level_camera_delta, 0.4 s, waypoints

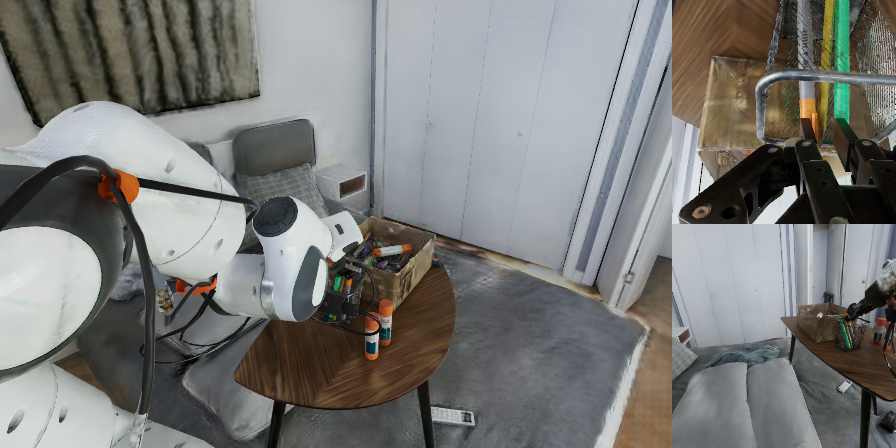R 5 485 683, 28 73 62, -91 0 42, 21. Camera 603, -1 47 88, 100 2 0

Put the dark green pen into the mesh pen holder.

R503475507494497500501
